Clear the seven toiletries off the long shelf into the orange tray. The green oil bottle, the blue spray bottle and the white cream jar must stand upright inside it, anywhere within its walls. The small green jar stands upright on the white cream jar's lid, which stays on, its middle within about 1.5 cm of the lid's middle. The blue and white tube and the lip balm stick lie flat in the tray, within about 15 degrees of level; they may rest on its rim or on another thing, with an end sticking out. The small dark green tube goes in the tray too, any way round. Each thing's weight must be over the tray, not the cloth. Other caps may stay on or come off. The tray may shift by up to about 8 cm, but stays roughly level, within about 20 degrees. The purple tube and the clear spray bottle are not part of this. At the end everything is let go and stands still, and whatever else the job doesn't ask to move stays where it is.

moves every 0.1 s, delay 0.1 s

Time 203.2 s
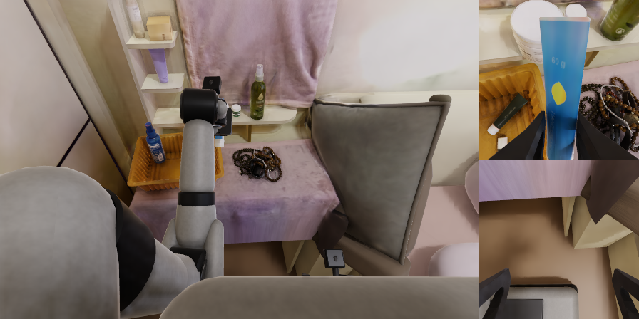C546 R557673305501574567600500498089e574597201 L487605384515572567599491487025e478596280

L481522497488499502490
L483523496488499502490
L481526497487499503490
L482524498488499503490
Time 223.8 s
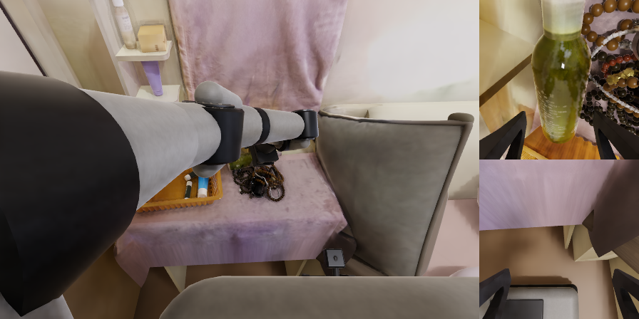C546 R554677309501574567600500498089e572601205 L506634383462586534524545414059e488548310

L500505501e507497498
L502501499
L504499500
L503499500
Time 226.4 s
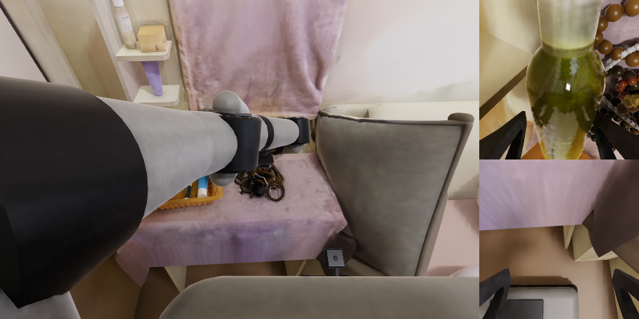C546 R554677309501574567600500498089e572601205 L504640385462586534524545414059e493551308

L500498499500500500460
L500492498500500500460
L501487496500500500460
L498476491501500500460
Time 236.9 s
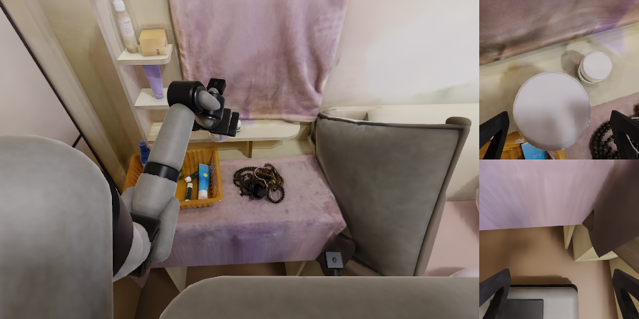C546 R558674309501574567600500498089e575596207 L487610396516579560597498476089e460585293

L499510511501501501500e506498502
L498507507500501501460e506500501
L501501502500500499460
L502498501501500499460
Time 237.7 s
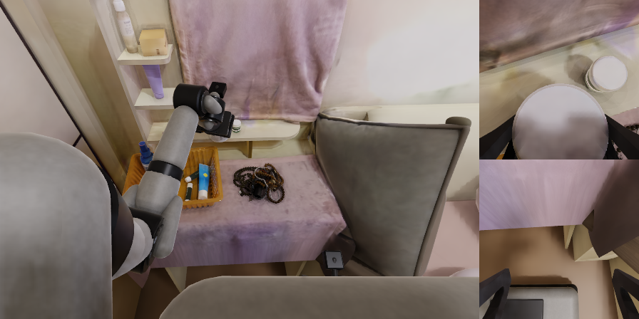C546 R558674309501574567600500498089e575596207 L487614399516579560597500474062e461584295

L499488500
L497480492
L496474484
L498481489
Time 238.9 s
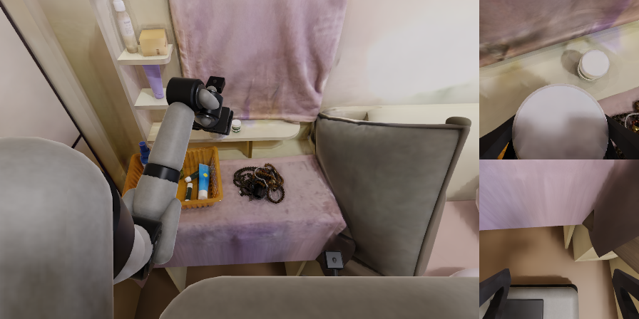C546 R558674309501574567600500498089e575596207 L486607394517578560597499474062e461586293

L499497500
L500498500
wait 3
L496503486500499500490
L491508473
L490512470499498499490
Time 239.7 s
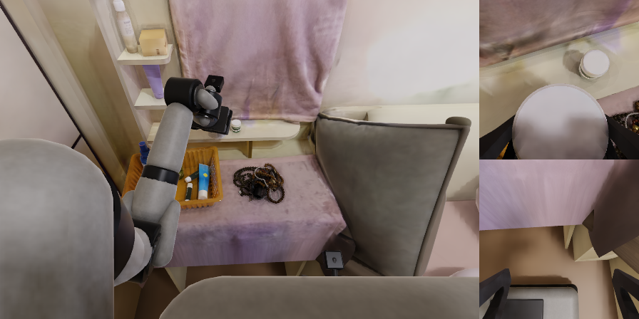C546 R558674309501574567600500498089e575596207 L485606392516577562597500475062e461587291

L488518470498494500490
L488516469499492500490
L488515468499491499490
L493511478499493499490e518516478
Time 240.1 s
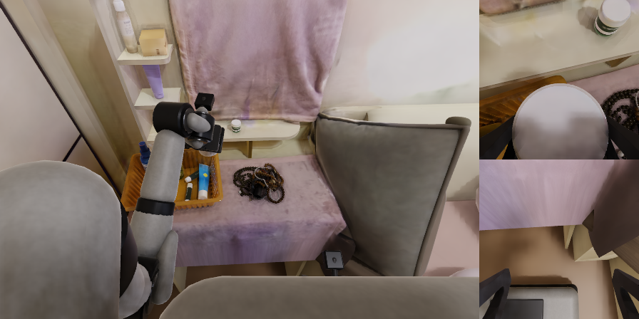C546 R558674309501574567600500498089e575596207 L479612380511578562599500483062e462596280

L490513480500493500490e518514478
L488512477501492499490
L485515472500491498490
L488514480499493499490
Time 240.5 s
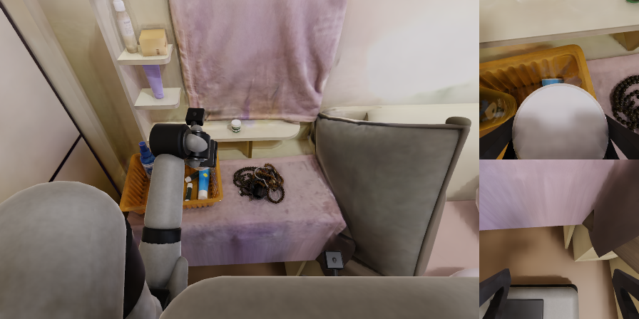C546 R558674309501574567600500498089e575596207 L474618371504578562600500494062e467602270

L484512485500492500490
L479510486502491500490
L472513482501489500490
L482513485500493500490
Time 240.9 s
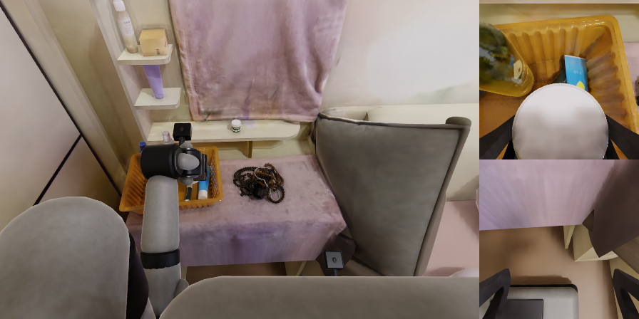C546 R558674309501574567600500498089e575596207 L466624364498579562600499505062e469606262

L480510493501496500490
L473508498502497500490e498500493
L469510497501497501490e496500493
L479511496499498500490
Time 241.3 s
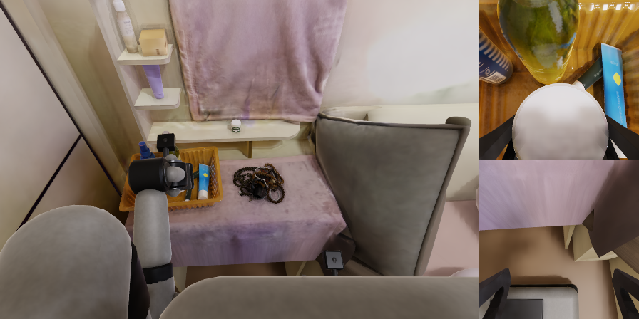C546 R558674309501574567600500498089e575596207 L456629361493578562599499512062e469607257

L486512499
L490511501
L493509502
L494508502
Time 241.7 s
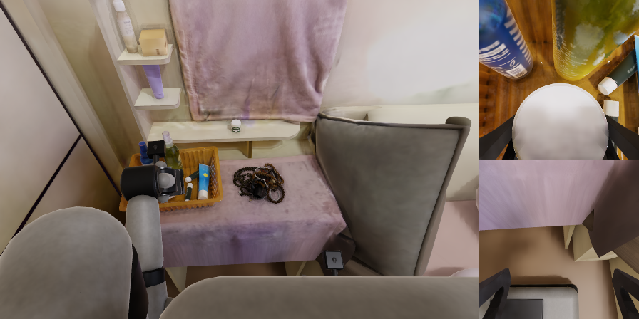C546 R558674309501574567600500498089e575596207 L449634360492579561599499514062e468607256

L495507501
L496506501
L496505501
L497505501
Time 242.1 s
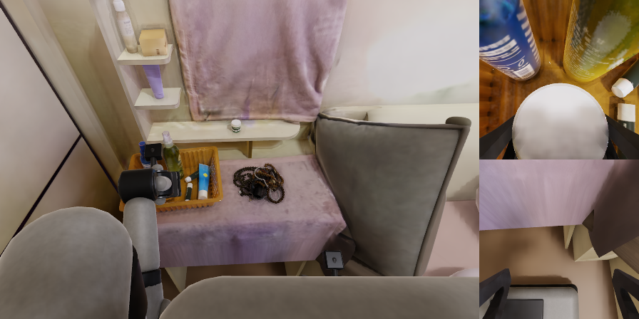C546 R558674309501574567600500498089e575596207 L447637361492579561599499514062e466607255

L497505501
L497505500
L499505498
L500503498
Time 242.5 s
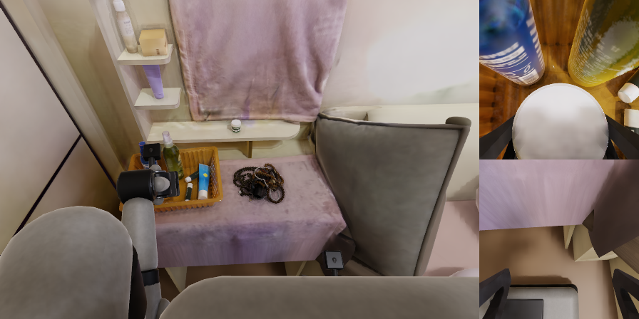C546 R558674309501574567600500498089e575596207 L446637362492578562599499514062e466607255

L500503498
L500503498
L501503498
L501503498
L501503498
L501503498
L501503498500500500519
L501503498499500500519
L501502497499500499517
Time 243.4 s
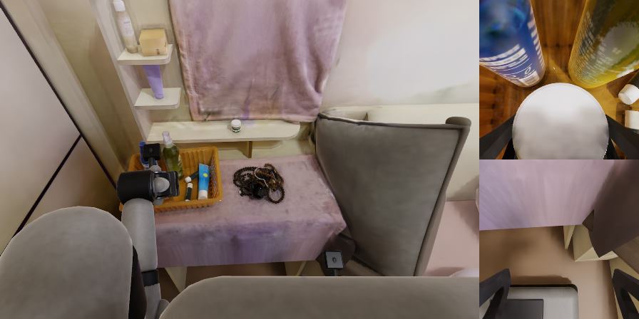C546 R558674309501574567600500498089e575596207 L446638362492578562599499514070e466607255

L500495501
L500494502
L500495502
L500496501
L501484494
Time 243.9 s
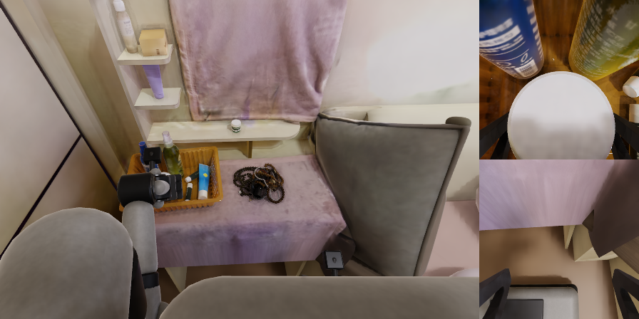C546 R558674309501574567600500498089e575596207 L446639361493579561599499514079e466607254

L502472487
L512463485
L521462484500501501500
L529470496501504500500
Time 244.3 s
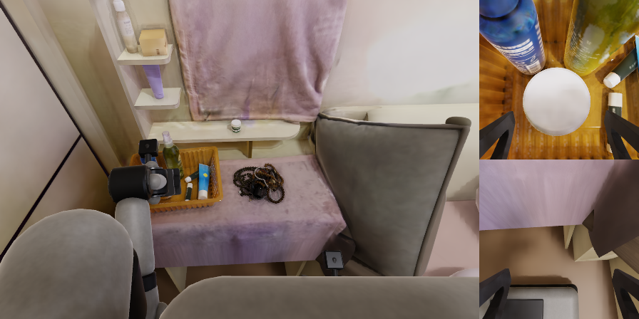C546 R558674309501574567600500498089e575596207 L448627356492578562599500513079e466607254

L531479507502506499500
L530486510502506499500
L529486515503506500500
L528487519503506500500
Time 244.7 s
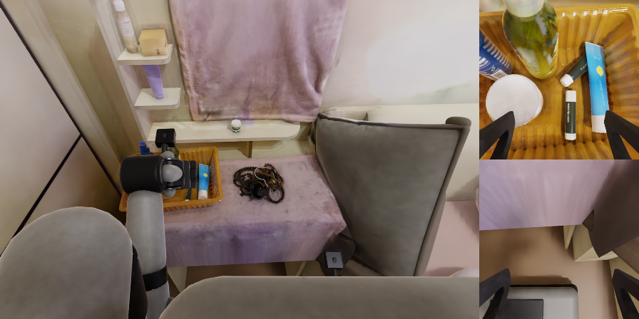C546 R558674309501574567600500498089e575596207 L461620358498577564600498504079e468607256

L526488521503506500500
L525489522503506501494
L526489524503506501494
L525489524503505500495
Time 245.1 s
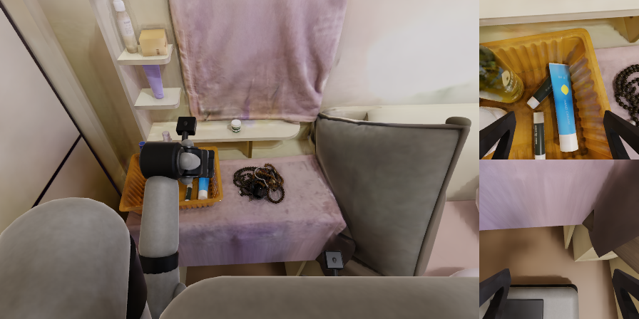C546 R558674309501574567600500498089e575596207 L473616365506574567600498494075e468605262

L523489526503505500489
L523489527503506501489
L523488527503506501495
L522487528504506500500
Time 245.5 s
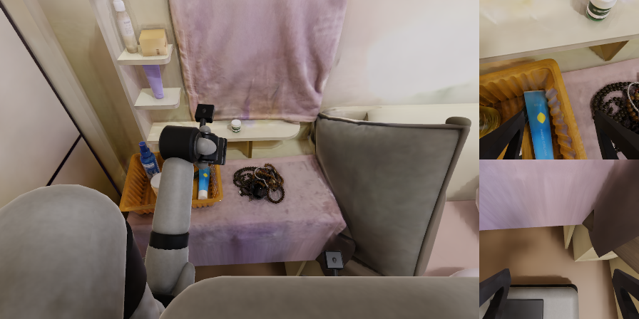C546 R558674309501574567600500498089e575596207 L483613375511572568599499485062e469602271

L522487529503506500500
L520488526502505500500
L514489518503503500500
L509492516
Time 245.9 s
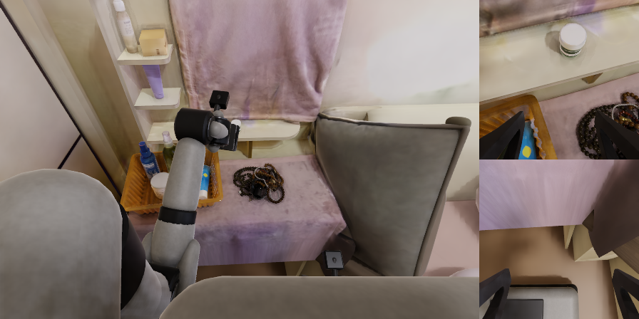C546 R558674309501574567600500498089e575596207 L491608385516570569598499478062e469598279

L508496516
L509496515
L508491514
L506494511
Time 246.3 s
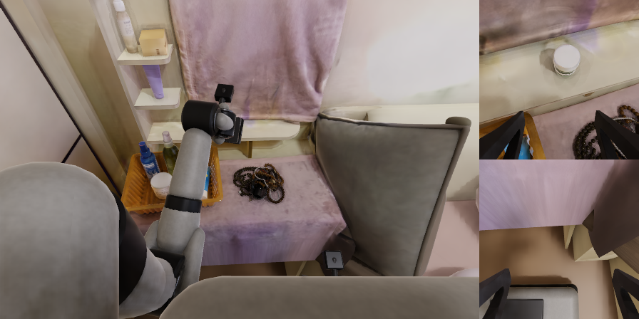C546 R558674309501574567600500498089e575596207 L494607390517570570597499477062e471596283

L505497509
L505497509
L505496509
L505495508
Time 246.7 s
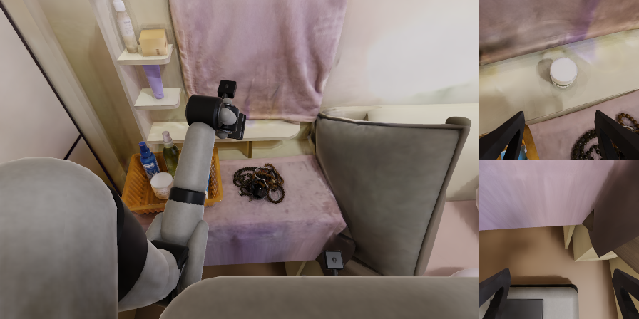C546 R558674309501574567600500498089e575596207 L495607393517570570597499477062e472594286

L504495507
L503497505
L502498503
L501499502
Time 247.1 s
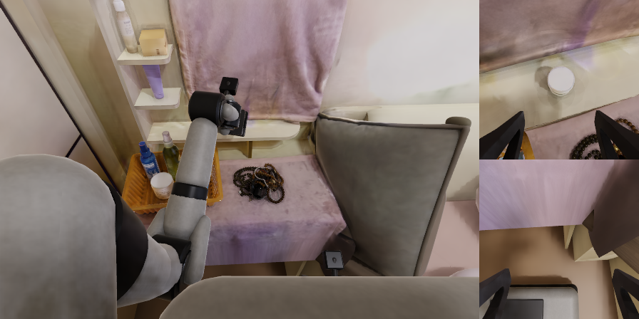C546 R558674309501574567600500498089e575596207 L496606395517570570597499477062e473593288

L501499501
L501498501
L501498501
hold
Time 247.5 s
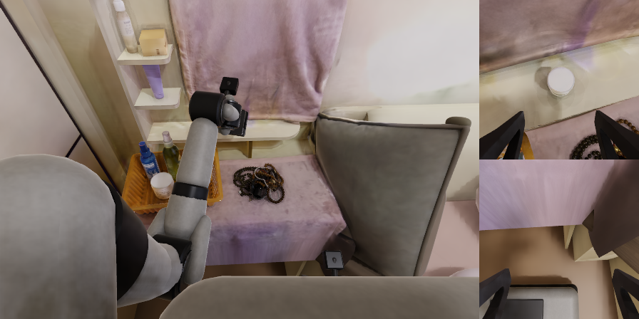C546 R558674309501574567600500498089e575596207 L496606395517569570597499477062e473593288

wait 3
L504506510
L507513519
L507518522
L505517523
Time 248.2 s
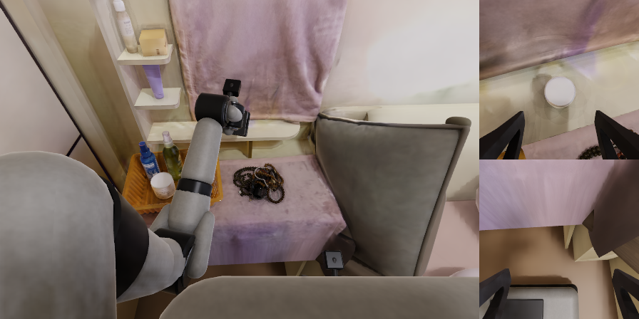C546 R558674309501574567600500498089e575596207 L498610400516569570597500477062e475591290

L502509514
L500506508
L501508509
L500507506500500499460
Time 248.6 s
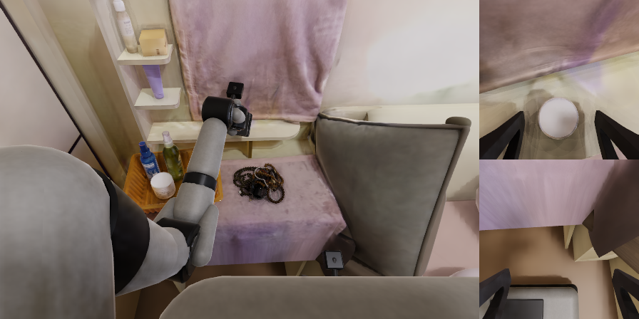C546 R558674309501574567600500498089e575596207 L500615406516569570597500477062e476588293

L499502501499500499460
L498498500500500500460
L499498500500500500471
L498498500500500500471
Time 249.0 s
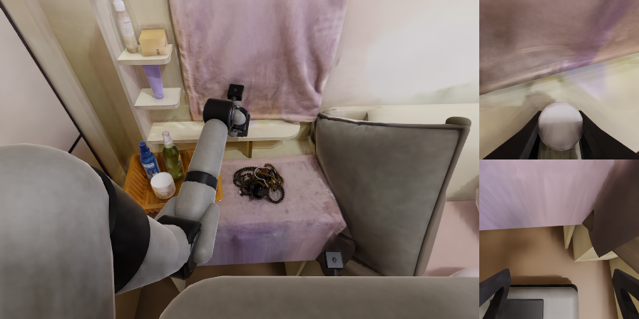C546 R558674309501574567600500498089e575596207 L500617407517569570597500477030e477588294

L498499500500499500471
L499493500
L499488500
L498480492
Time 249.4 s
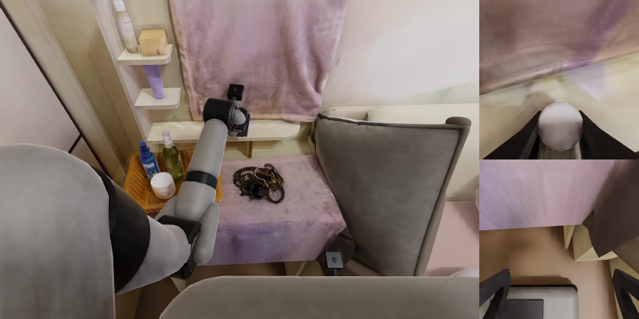C546 R558674309501574567600500498089e575596207 L500617406517570570597500477030e477588294

L496475484
L496485487
L499501493
L499508495
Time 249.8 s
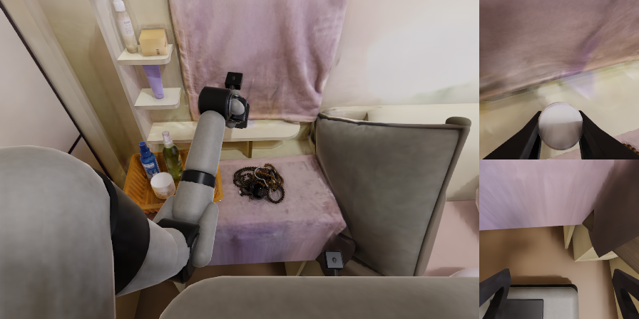C546 R558674309501574567600500498089e575596207 L499607404517567572597499478030e476589293

L500505497
L500503498
L500502498
L500502498
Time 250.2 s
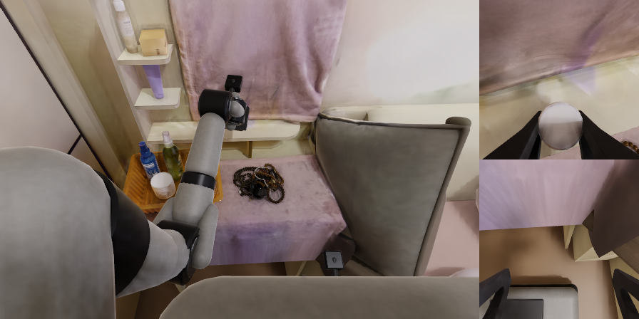C546 R558674309501574567600500498089e575596207 L499608403517568571597499478030e476589292

hold
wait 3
L492502487
L485504474500499500490
L484506476
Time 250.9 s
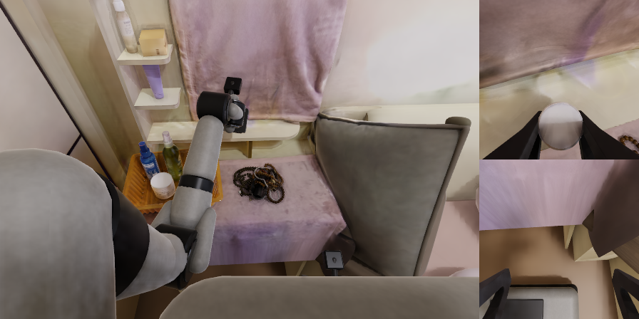C546 R558674309501574567600500498089e575596207 L498609400517569571597499478030e475591290

L483507477499497500490
L481504475500496499490
L477503473501495499490
L475509472500495500490
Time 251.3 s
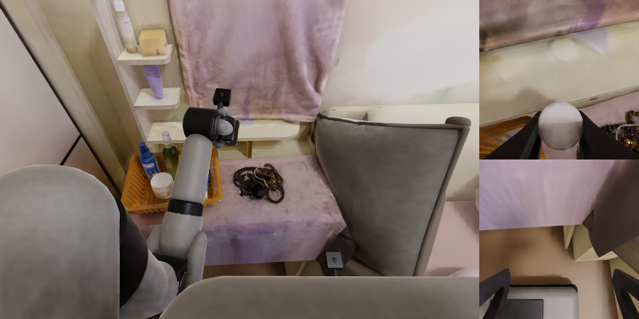C546 R558674309501574567600500498089e575596207 L491612390514569571598499481030e472597280

L475510471500495501490
L475506473500495500490
L473506474500495500490
L472505475500495500490
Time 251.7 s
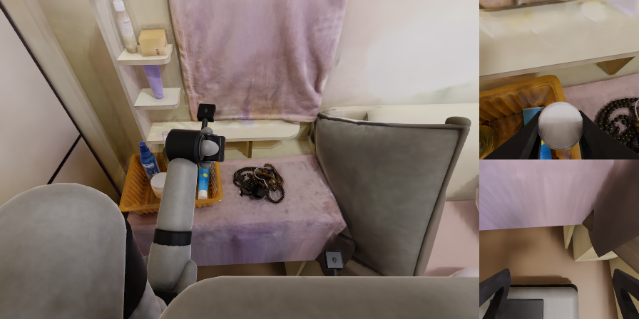C546 R558674309501574567600500498089e575596207 L481616379509569572599499488030e469603269

L474505474500496500490
L473504477500496500490
L471504479500496500490
L470503480501496500490
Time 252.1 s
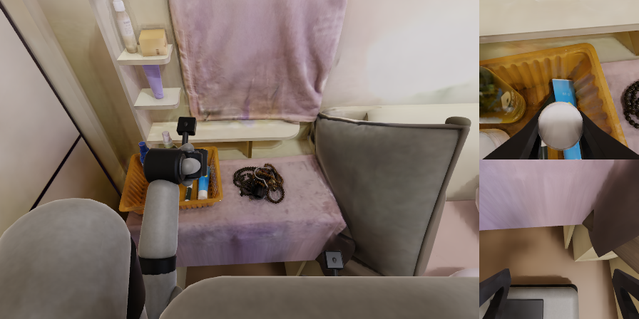C546 R558674309501574567600500498089e575596207 L469619369504569572600500495030e466606259

L469503483
L470503488
L472501492
L481498496
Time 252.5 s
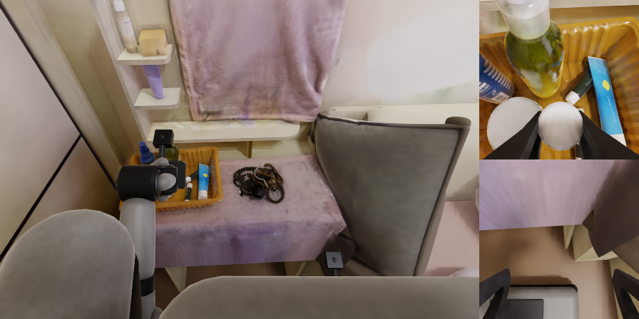C546 R558674309501574567600500498089e575596207 L456623362501570571600499499030e462606252

L486500499
L490504500e487495494
L491505500e487495495
L489505499
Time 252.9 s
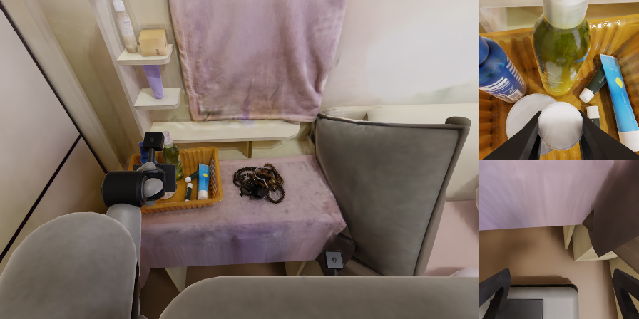C546 R558674309501574567600500498089e575596207 L451624361503569572600498497030e458605249

L492503501
L494502502
L493502501
L493502501
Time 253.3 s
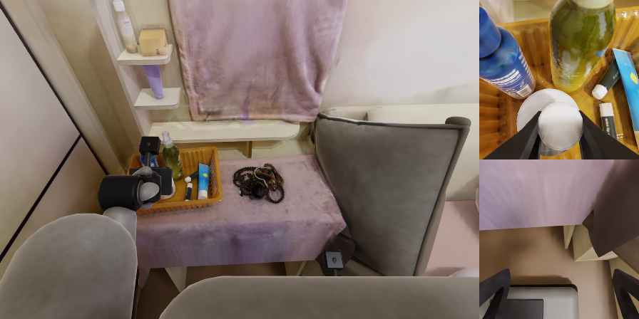C546 R558674309501574567600500498089e575596207 L448627361502569572600500498030e455605248

L495501501
L497499501
L498499500e495497499
hold
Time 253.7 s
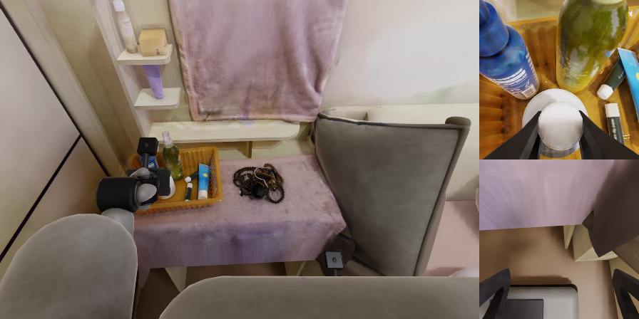C546 R558674309501574567600500498089e575596207 L447627361502569572600499498030e455605247

L498500500
L498500500
L498499500
L498499499
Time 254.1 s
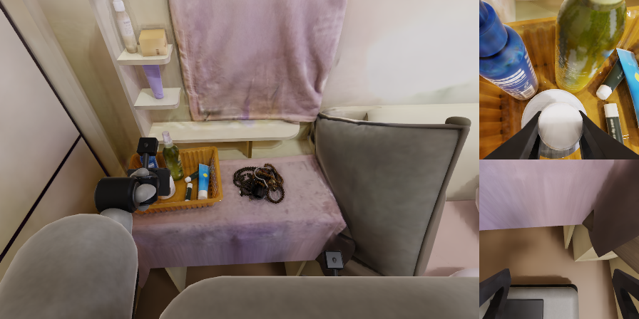C546 R558674309501574567600500498089e575596207 L447627362502569573600499497030e454604247

hold
hold
hold
L500499500499500499518
L500499500499501499518
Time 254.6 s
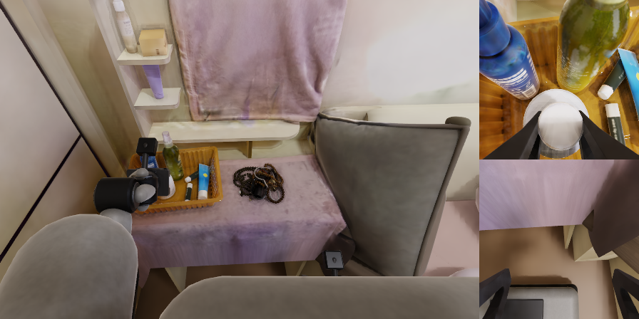C546 R558674309501574567600500498089e575596207 L446627361502569573600499498030e454604247

L500499500500501500516
L502497501
L502497501
L501497501
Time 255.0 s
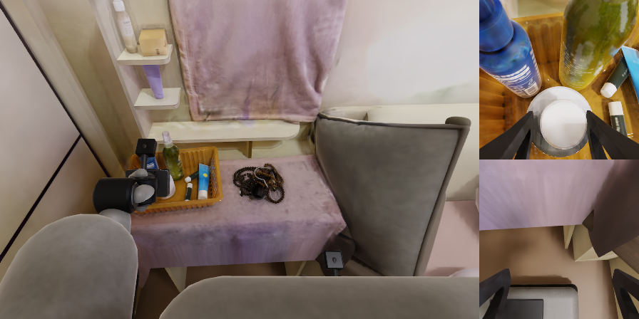C546 R558674309501574567600500498089e575596207 L446628361502569572600499498046e453604247

L501497501
L501488495
L500479489
L500469482500500500514
L500466477499500500514
L501469480500500499519
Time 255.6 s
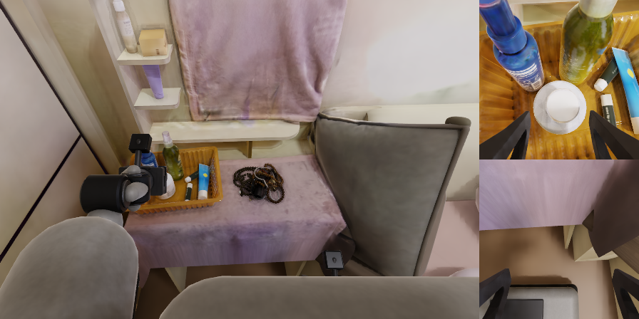C546 R558674309501574567600500498089e575596207 L446619356503569572600498497055e451603245

L496474482500500502512
L499486491500500502507
R499496500 L500494495
R498496502 L500497499
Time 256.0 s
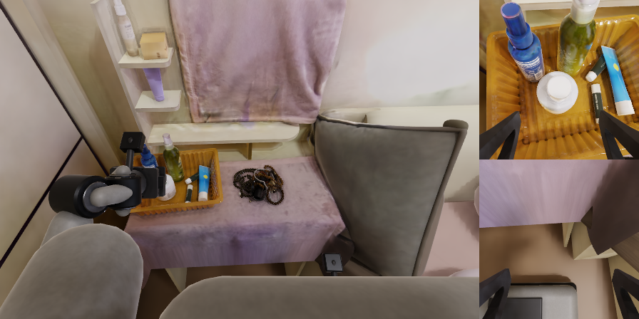C546 R557679308502574567600500498089e573599206 L445617350503569572600499497069e437599239

L500498500
L501498500
L501498500
L501498500
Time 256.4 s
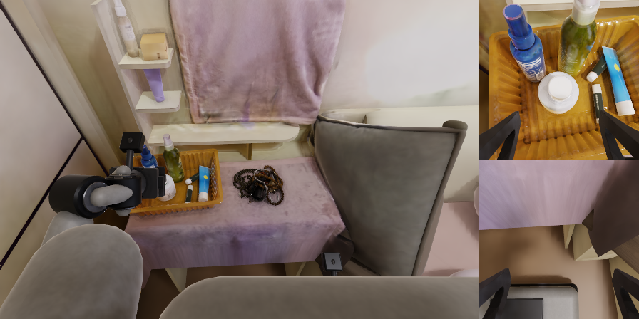C546 R557679308501574567600500498089e573599206 L445617350503569572600499497069e437599239

L500498500
hold
hold
hold
hold
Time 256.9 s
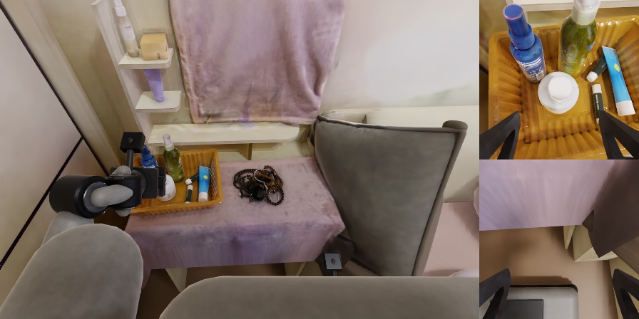C546 R556679308501574567600500498089e573600207 L445617350502569572600499498069e437599239

hold
hold
hold
hold
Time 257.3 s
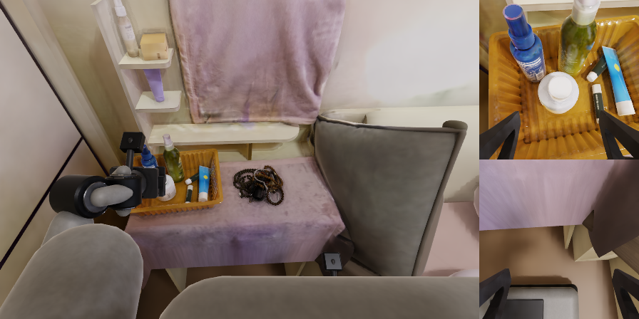C546 R556679308501574567600500498089e573600207 L445617350502569572600499498069e437599239

L500498501
hold
hold
hold
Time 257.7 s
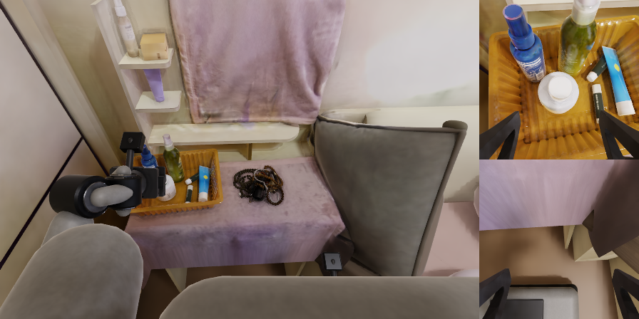C546 R556679308501574567600500498089e573600207 L445617350502569572600499498069e437599239

hold
hold
hold
hold
